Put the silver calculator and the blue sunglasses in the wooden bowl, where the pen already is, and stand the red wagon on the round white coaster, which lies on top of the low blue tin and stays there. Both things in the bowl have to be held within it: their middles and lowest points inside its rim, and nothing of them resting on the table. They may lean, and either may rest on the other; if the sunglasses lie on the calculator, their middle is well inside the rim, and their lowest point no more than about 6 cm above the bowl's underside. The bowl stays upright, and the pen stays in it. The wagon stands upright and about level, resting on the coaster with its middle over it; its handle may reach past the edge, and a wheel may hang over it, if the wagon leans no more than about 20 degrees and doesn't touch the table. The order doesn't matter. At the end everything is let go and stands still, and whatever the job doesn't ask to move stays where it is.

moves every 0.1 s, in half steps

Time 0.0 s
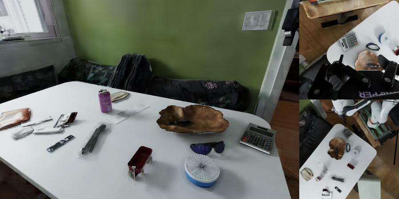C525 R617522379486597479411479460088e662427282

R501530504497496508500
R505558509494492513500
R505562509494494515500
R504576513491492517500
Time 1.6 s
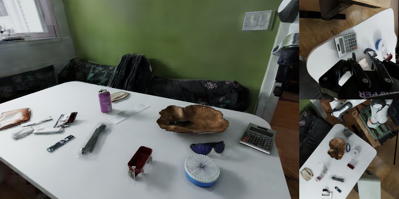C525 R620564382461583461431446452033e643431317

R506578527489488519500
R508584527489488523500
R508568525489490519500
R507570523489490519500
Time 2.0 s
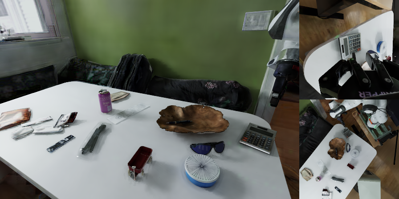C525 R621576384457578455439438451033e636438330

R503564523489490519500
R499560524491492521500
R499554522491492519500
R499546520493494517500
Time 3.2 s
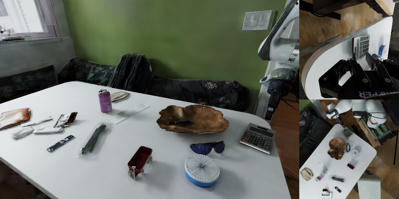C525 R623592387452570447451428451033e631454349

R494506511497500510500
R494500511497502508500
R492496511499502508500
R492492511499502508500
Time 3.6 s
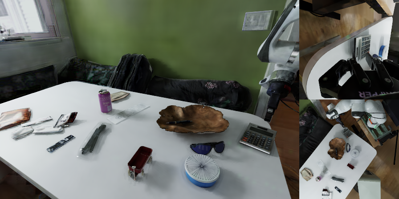C525 R623594387452569446451428451033e631455350

R493492509499502508500
R493492509499502508500
R495494507499502506500
R497498504
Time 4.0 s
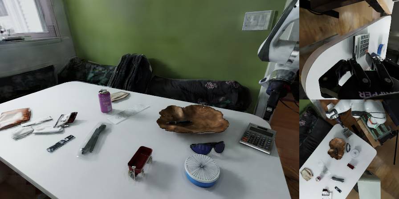C525 R623593388449567446453426452033e632456351

hold
hold
hold
hold
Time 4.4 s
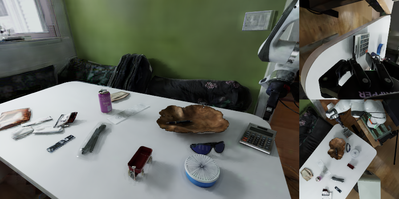C525 R622593388449567446454426452033e632456351

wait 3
R493518495
R488532488
R484544486
R490540488
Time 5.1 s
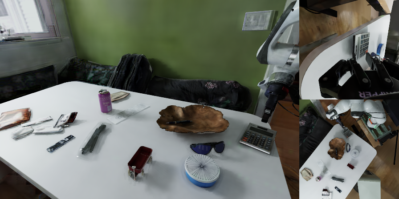C525 R620595386448565445455424453033e632457352

R492538489
R493534493
R493530493505500495500
R495524495505500495500
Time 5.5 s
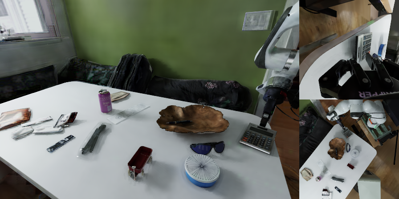C525 R618599385448565445455424454033e631460354

R495522493505500495500
R495520491505500495500
R494522487505500495500
R492522485505500495500
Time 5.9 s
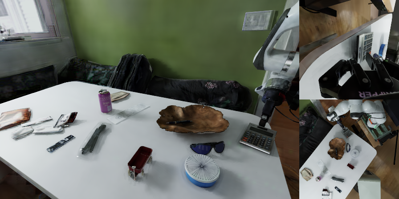C525 R617601384447565445455424454033e630460354

R494520485505500495500
R498516488505500495500
R503512492505500495500
R505510495505500495500
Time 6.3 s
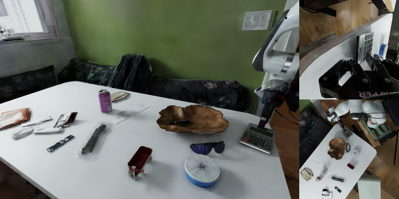C525 R616602383447565445455424454033e630461354

R505510495505500495500
R503508494
R501504494
hold
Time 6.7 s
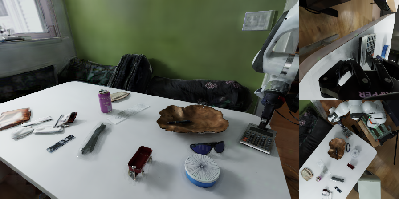C525 R616603383449567446453425453033e629460354

R500496498
R502496500
R502496500
R502496500
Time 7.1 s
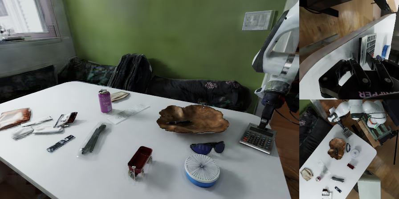C525 R617603383449567446453426452033e629460353

R502496500
R500496500
R500496500
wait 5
R495500493
R488502488
R486502486
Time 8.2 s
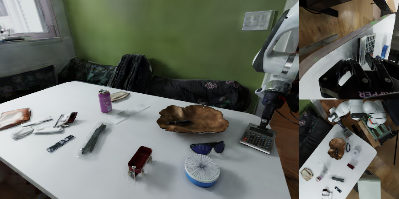C525 R616603382449567446453426452033e629460353

R486502488
R489502492
R491500495
R491500495
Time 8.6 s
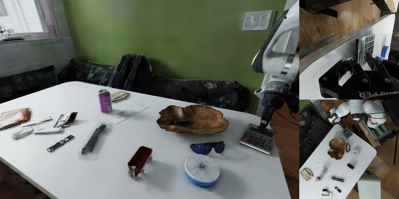C525 R615603380449567446453426452033e628459352

R489500494
R489500494502500500468
R487500494502500500468
R489474494502500500470
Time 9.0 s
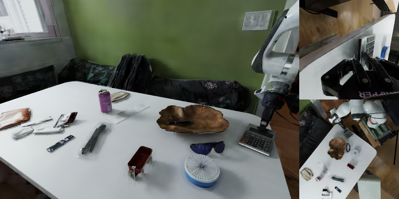C525 R614603379449567446453426452021e628458351

R490446497502500500479
R492410497500500500480
R497384495498500498481
R499368494498500498484
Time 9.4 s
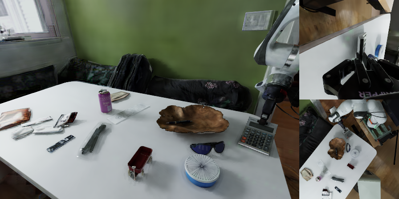C525 R612592379449567447454426451012e630451345

R501362492498502498487
R502380488496502497490
R500398484494502499490
R500432484492500499490
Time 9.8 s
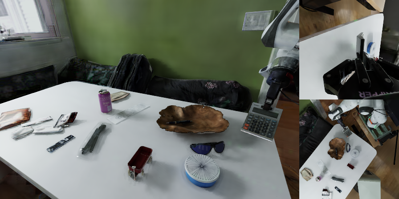C525 R612576380448568448454427450011e634441336

R502460484492500497490
R502480486492500497490
R504488488492500497490
R503490492492498497490
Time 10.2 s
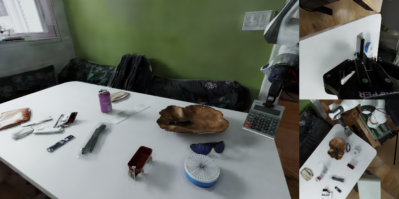C525 R612574378448568448454426450011e636439333

R505490497492498497490
R502490498494500497490
R501490504
R501492506
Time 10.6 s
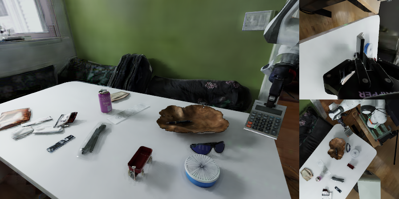C525 R612573377449567446453426452011e636439333

R501494506
R499498504
hold
hold
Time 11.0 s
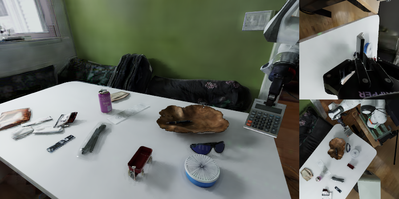C525 R612572378449567446453426452011e636439333

hold
R475504517500496500490
R451504533498494502490
R448506535498494502490
R435514545498492502490
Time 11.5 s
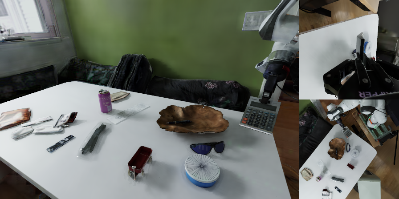C525 R607570381450567445455426451011e634440334

R426520550496492501490
R417522557495492503490
R432522549495494503490
R430524552495494503490
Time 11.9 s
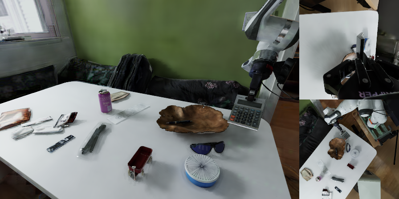C525 R598571387453566442457425449011e630445338

R427524554495494503490
R416522561495494505490
R430522551495496503490
R428522552495494503490
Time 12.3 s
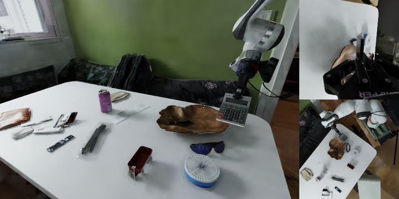C525 R588571394455566439459425448011e626450343

R424524554495494505490
R414522560495494505490
R428522550495496505490
R426524552495494505490
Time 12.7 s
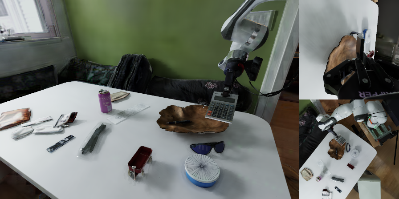C525 R579571400458565437462424447011e623456348

R423526556495494505490
R417526559495494507490
R433524547495496507490
R441536542495496507490
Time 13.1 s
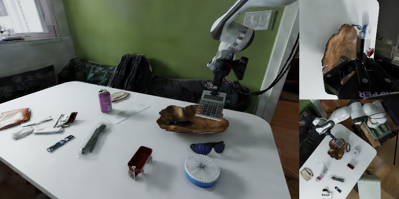C525 R569572406460565435464424446011e620464352

R450544537495498507490
R454548536495500507490
R459544530495500507490
R468542524495502507490
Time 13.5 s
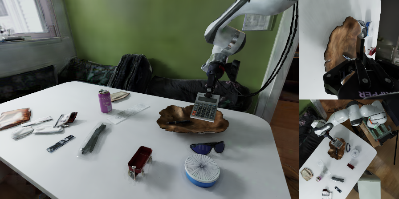C525 R565577410462564434465424446011e618471356

R475540517495502507490
R482538512495504507490
R485536508495504507490
R485534506495504507490
